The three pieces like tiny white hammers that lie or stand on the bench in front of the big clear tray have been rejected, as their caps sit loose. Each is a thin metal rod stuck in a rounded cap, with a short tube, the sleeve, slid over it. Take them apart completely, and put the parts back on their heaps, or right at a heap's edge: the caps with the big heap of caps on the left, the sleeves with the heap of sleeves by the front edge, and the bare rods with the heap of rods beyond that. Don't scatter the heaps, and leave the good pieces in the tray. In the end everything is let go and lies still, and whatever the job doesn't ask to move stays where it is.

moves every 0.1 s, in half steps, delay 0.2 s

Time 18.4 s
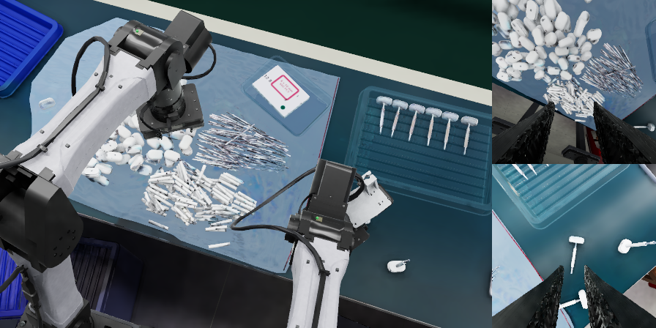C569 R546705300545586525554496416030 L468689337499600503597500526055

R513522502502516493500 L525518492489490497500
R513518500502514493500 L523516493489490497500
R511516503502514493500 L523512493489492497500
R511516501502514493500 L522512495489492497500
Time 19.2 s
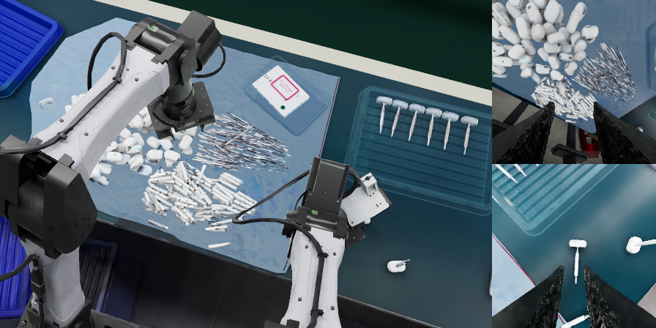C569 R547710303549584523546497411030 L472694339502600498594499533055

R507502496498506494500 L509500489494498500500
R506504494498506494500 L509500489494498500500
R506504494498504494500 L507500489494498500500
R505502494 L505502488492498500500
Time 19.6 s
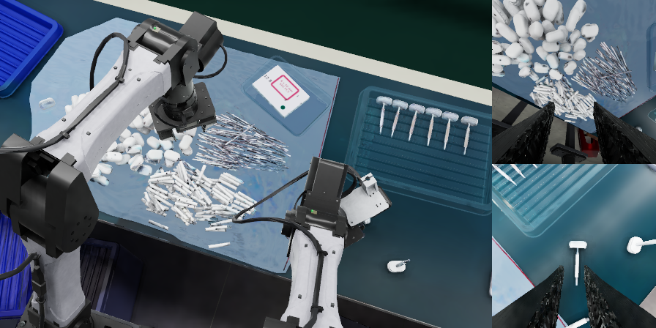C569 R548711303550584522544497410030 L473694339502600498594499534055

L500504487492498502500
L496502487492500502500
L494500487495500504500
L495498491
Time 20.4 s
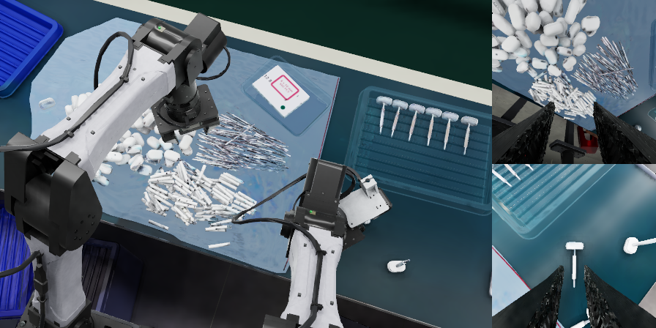C569 R549711302552583521543496410030 L474694337502600494594500534055

hold
R503524503 L501500502499498498500
R508548504 L501500502497494499500
R508554504 L501500502492490496500
R506542505 L498502501488486495500
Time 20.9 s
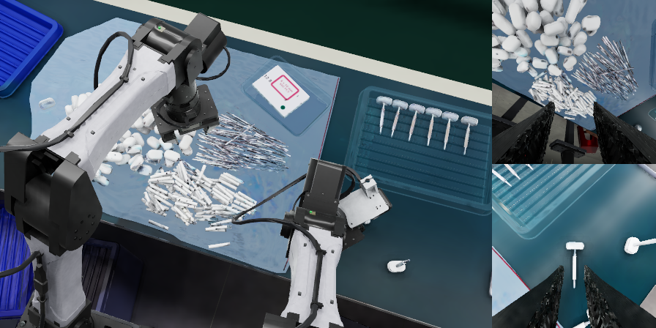C569 R549713302552583521543496410030 L474694337502600494594500535055

R506520513 L497506497484482495500
R505512515506498500500 L494506495481480493500
R504510511 L491504497481478493500
R502510508 L489504497481476491500
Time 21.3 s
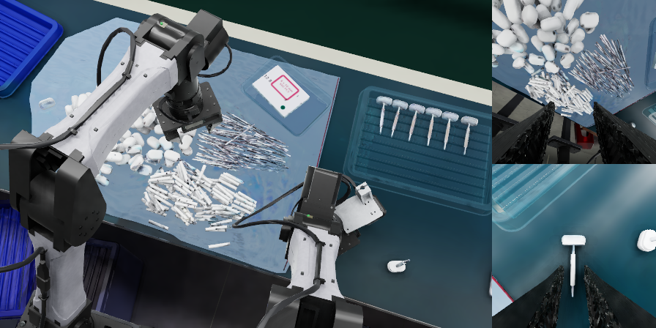C569 R549720302552583520543495410030 L476694337505599490592499539055

R501508504 L489504497481476491500
R500510500 L491504497481478491500
R499510498 L492504496483480493500
R499510496 L492502496486482494500
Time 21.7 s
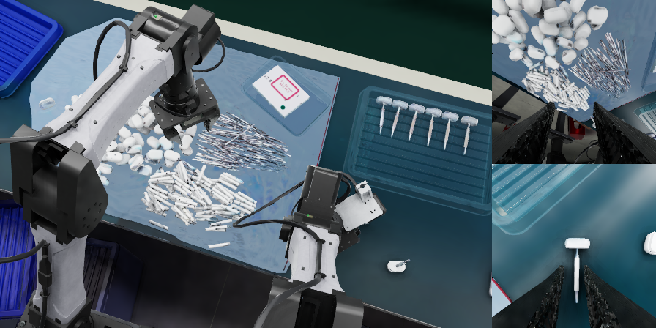C569 R549721303553582521543496410030 L475694337509598484588499547055

R499510496497498503495 L492502496488488495500
R498510494497498503495 L493504498492492496500
R498510494497500503494 L491504499493494498500
R498510492495500504494 L491506499496494499500
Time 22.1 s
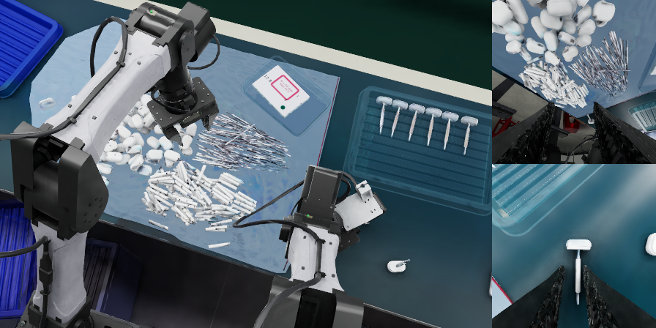C569 R549721304553582522543497410027 L475693337513597481585499552055

R498510492495500504494 L489506499496494499500
R497510490495500504494 L491506499496496499500
R497508490495500504494 L493506498
R497508490495500504494 L497506497
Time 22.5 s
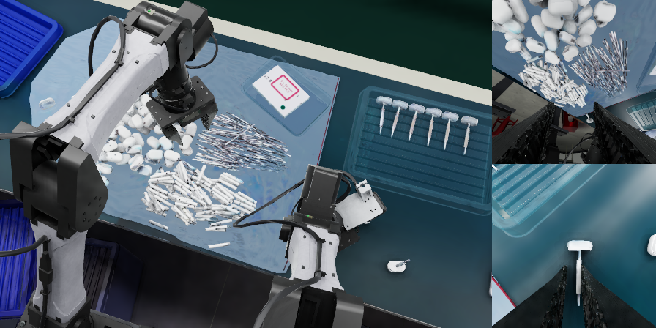C569 R549721304553581523543498410019 L475693337514597480584499554055

R497508490495500504494 L498506494
R497506490495500504494 L498506494
R499506490494500502495 L498506494
R499508490 L499504498
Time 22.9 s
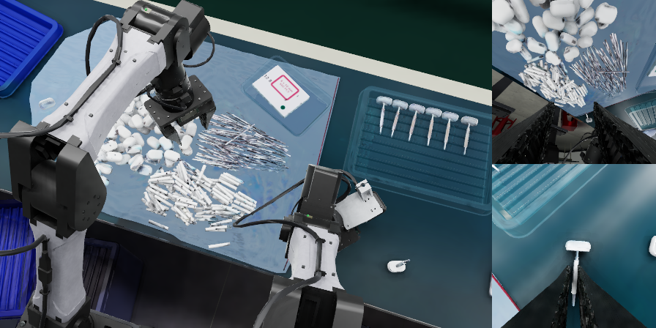C569 R549721304553581524543498410011 L474694337515597479584499555055

R498508488494500502500
R498506488494500502500
R499506490494500502500
R499506490
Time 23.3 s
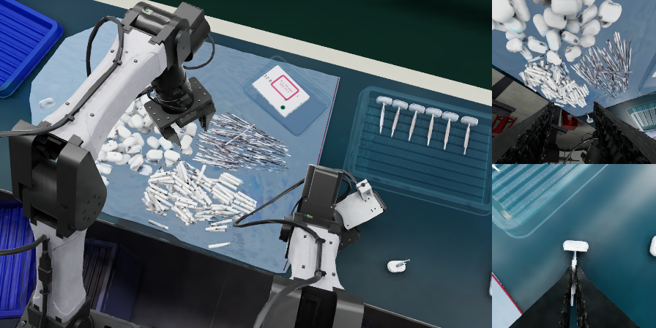C569 R549721305553581524543499410007 L474694336514597478584500555055

R504486492494500502495 L504498499
R511466495494500502495 L508500498500498500500
R512446498494498502495 L513500496497498499500
R514426504497496499495 L517500493497496499500
R506422513503482497495 L523500493497494497500
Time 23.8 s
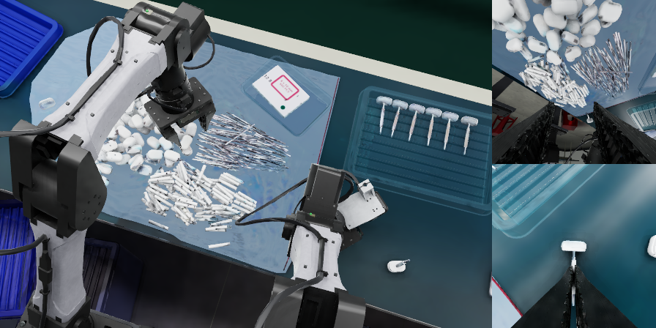C569 R550720303551584520543496410005 L474694336515597478583500555055

R497416530511468495507 L527498492497494497500
R489422545519456492500 L534500489497494497500
R482430550521450493500 L542500487497494497500
R479440548521446493500 L546498486496492495500
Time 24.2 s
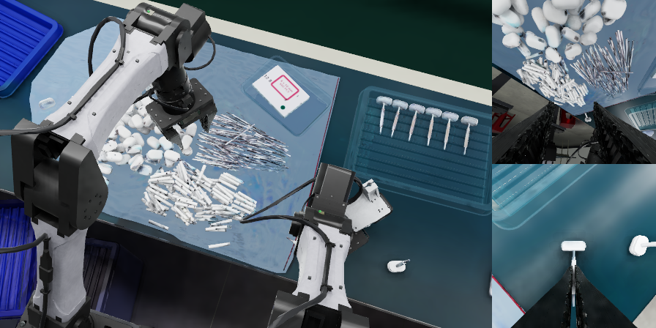C569 R549717301546587519552491415005 L476695336516596476581501558055

R477444547521444493500 L546496488498492494500
R477440553525442492500 L547496490498492492500
R478436559529442491500 L548498492500492492500
R478434563531440491500 L550498493500492492500
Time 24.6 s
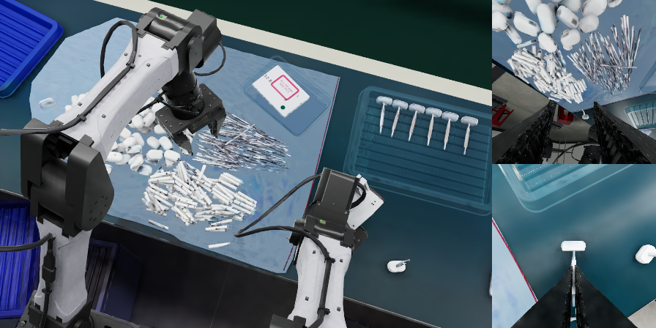C569 R545716301536589527571492430005 L480696333518595473579503561055

R478434563531440491500 L551498495500490492500
R477432562531440491500 L553500496501490491500
R475432562531440491500 L554500500501490491500
R475434560532440490500 L556498499503492491500
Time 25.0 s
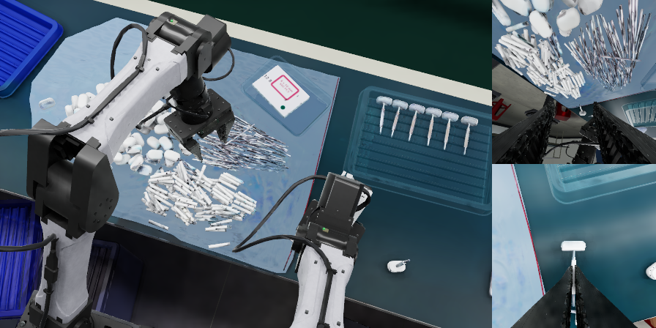C569 R541715302527590535585495448005 L484696330519594470577504563055

R474438558531440491500 L556500499503492489500
R474438558531438492500 L557498501505492488500
R473440556531438492500 L557496501505490488500
R472440557531438492500 L556498499503490489500
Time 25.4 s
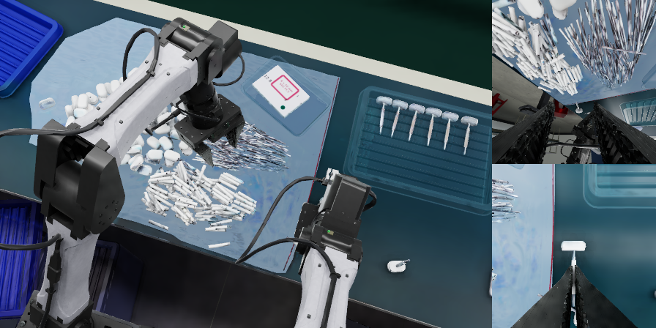C569 R537714304514590542596499472005 L489697328522592469575505566055

R472442557529438493500 L556500497503490489500
R470444558527438494500 L556502497501492489500
R472446557525438494500 L555502495501492489500
R470448553525438494500 L555504495501492489500
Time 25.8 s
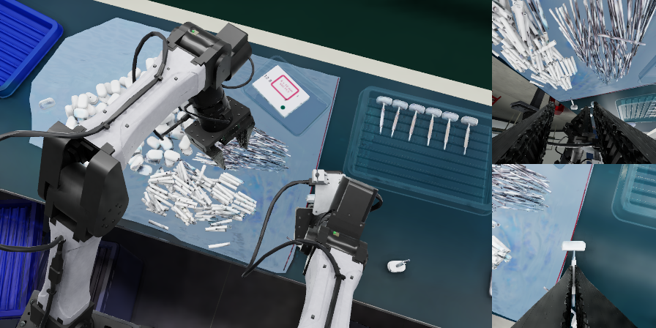C569 R532714306499588547600502499005 L494697327526591469572504570055

R470450551524438497500 L557502495501492489500
R469452547524438497500 L557500495500492487500
R469452547524438497500 L555502494500492487500
R467454544522438497500 L553502496501492489500
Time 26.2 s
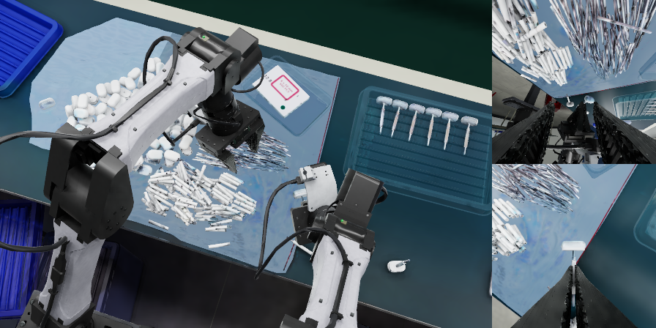C569 R528713308485587547597503525005 L499698325529590468569504572055

R467454542523440499500 L551502495501492489500
R466458540521440500500 L549502495503494489500
R463460537521438500500 L545502497503494489500
R463460535521442500500 L541500498503494491500
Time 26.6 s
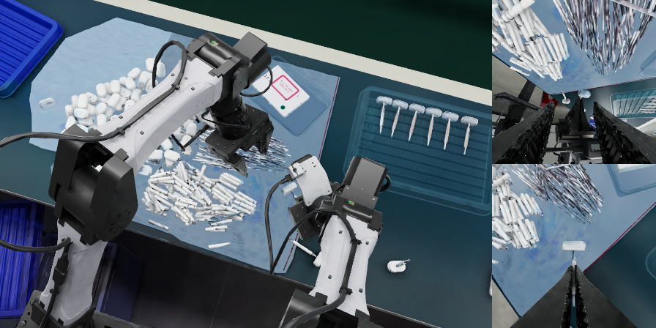C569 R524712311471586543586504550005 L504698324532589467566504575055

R464460532521448500500 L539498498503496491500
R471460528519462500500 L541512496503498491500
R477462528519474500500 L539526492504500492500
R481462527517484501500 L539534490504500492500
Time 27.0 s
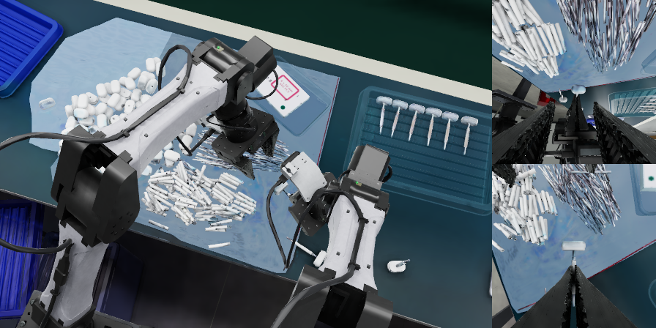C569 R522712312461585536573504568005 L507699323534588467564504577055

R484464528517488501500 L538530494506500492500
R486464529517490501500 L537524499508500491500
R487464531517492501500 L533514505507500489500
R490468528515494500500 L532512503508500491500
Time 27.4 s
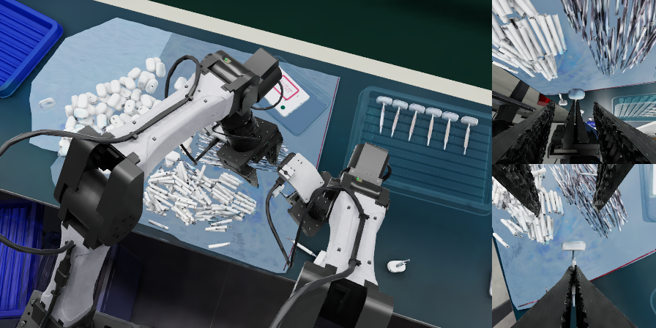C569 R520712312459584534569504573005 L508704321534588466564505577055

R493476519512496498500 L532512501506500492500
R500482513508498500500 L533514498506500492500
R503486510508500498500 L532514496506502492500
R504488507506500498500 L530514497506502492500
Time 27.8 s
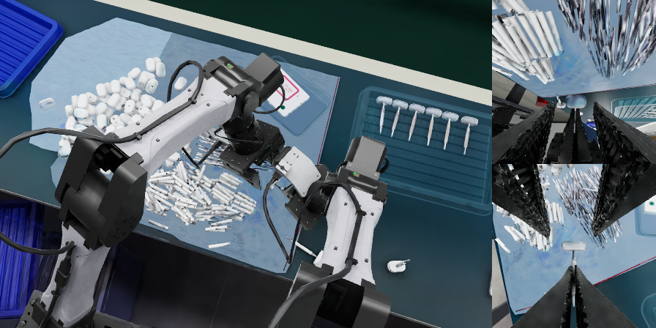C569 R519709315456582537566502575005 L510706320535588467563504577055

R504490505 L529508499506502492500
R504490505 L526504502504500492500
R504492505 L526502502504500492500
R504494505 L523502501504500492500
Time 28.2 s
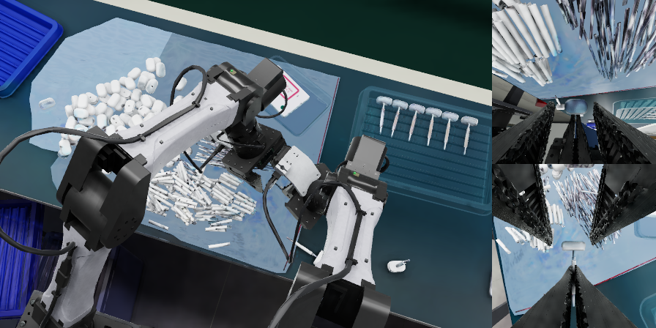C569 R518708315456582537566501575005 L510708320535588467563503577055

R503498503 L523500501504502492500
R503500503 L523500501504502492500
L521498500505502494500
L515498502
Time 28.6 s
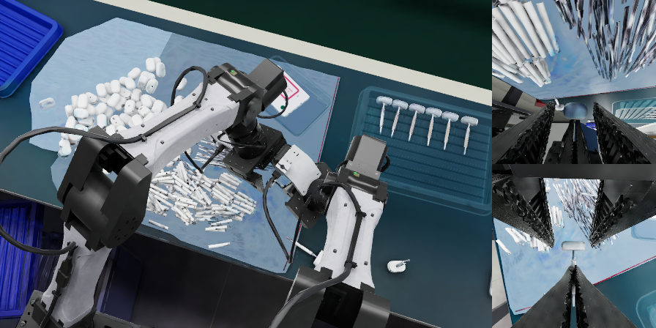C569 R519708315456582538566500575005 L511709320536588468563503577055

L509498503
L503498503
hold
hold
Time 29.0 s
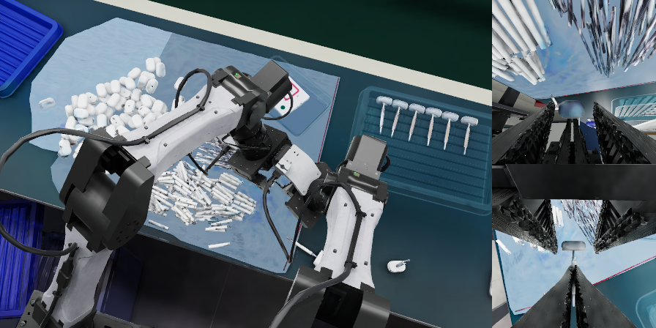C569 R519707315457582538566500575005 L514709319537587469564500577055

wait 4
L497498499500500500495
L496496495500500500495
L496496495500500500494
L496496495500500500494
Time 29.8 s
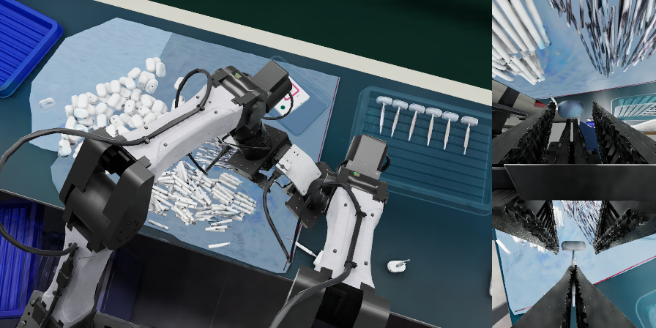C569 R519707315457582538566500575005 L514709320537587469564500577051

L496496495500500500494
L496496495500500500494
L497496497500500500494
L499492498502500499494
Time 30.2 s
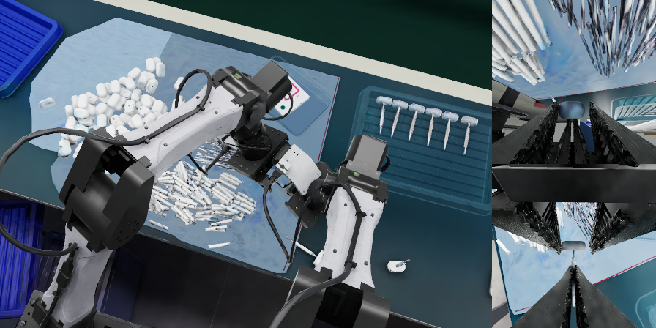C569 R519707315457582538566500575005 L513709319537587468564501577042

L500492500501500497494
L500492500501500497494
L501490502501500497494
L503488501501500497494
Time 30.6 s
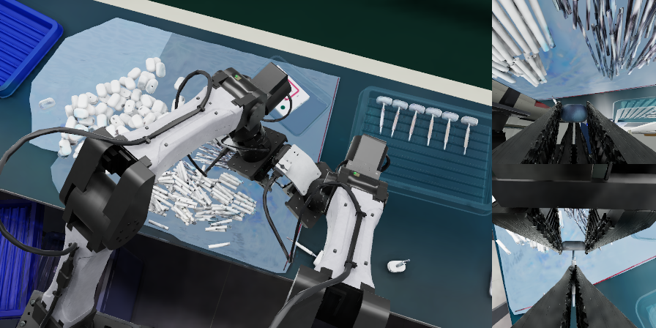C569 R519707315457582538566500575005 L513710319536587468564502577035

L500488500
L501488502
L500490500
L495492504502500499507
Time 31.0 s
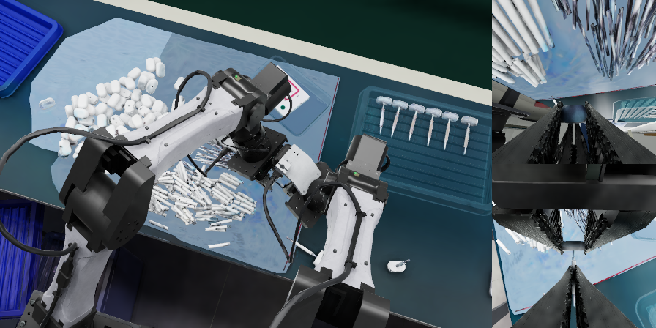C569 R519707315457582538566500575005 L513709319537587468564501577032

L492492507
L478490517
L465488528
L439486533506502506500
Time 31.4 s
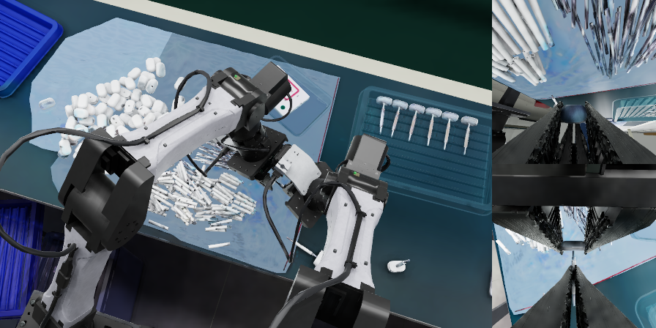C569 R519707315457582538566500575005 L513709319537587468564501577032

L414486541510502512500
L411488536510502514500
L402496528513504521500
L396506524514506525500
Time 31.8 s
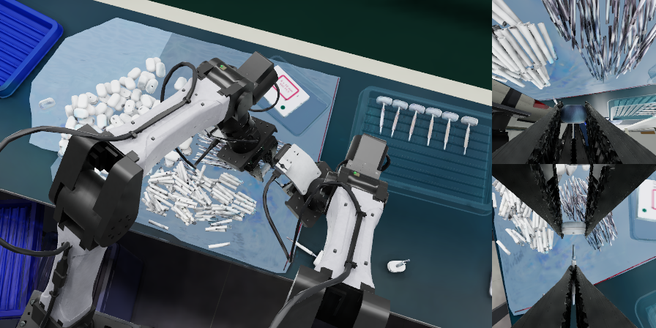C569 R519707316456581539566500575005 L506706325538588472562498578032

L390510524515506529500
L383510528515506529500
L382508532515506529500
L382508532515506529500
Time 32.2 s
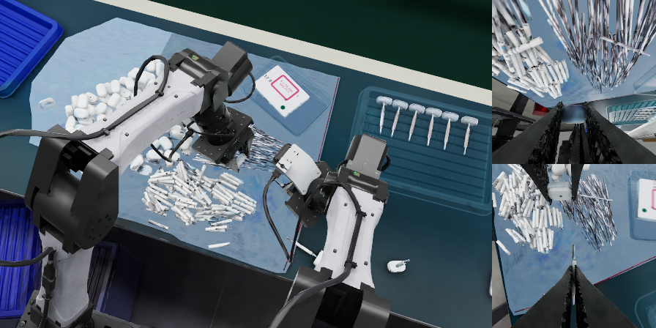C569 R519707316456581539566500575005 L495705328532592478562497578032

L384512530510508526500
L384516530507508523500
L386518529507508521500
L385520527504508520500
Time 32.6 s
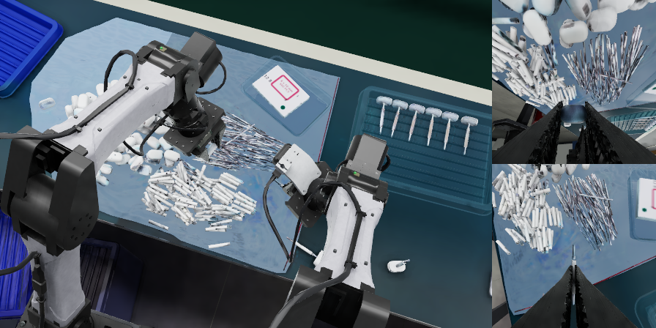C569 R519707316456581538566499575005 L481705333526595485561496579032

L387518527503508518500
L389516528503510516500
L389518526503510516500
L391518525503510516500
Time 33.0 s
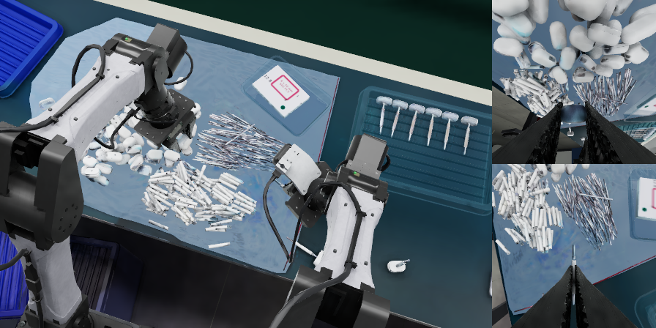C569 R519707316457582538566499575005 L465706340522597488561496579032

L418516513500510515500
L444532503498510513500
L467548495495510512500
L475550493495510512500
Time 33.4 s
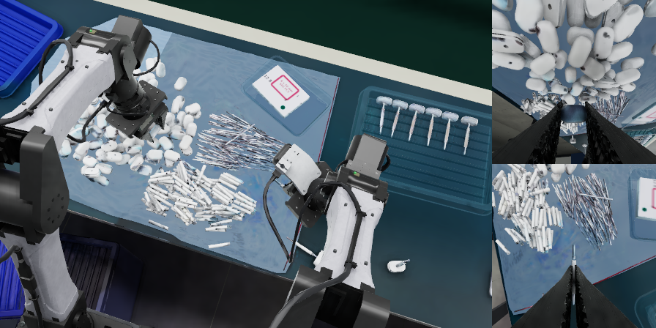C569 R519707316457582538566499575005 L455707344520598491561495579032

L480546502499508511500
L481538506501508510500
L481534506499506511500
L481530506499506511514
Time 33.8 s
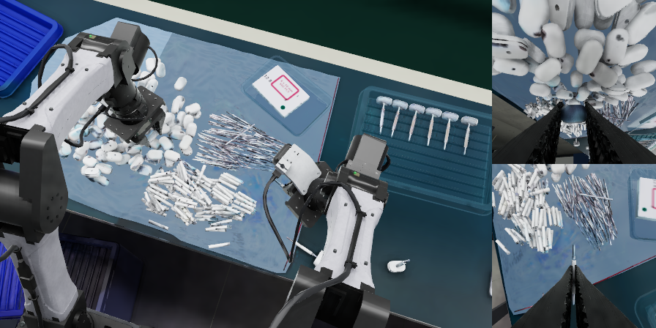C569 R519707316457582538566499575005 L454710342519598489562497578032

L481528506499506511511
L480528504499506511506
L480528504497506509500
L484526501497504509500
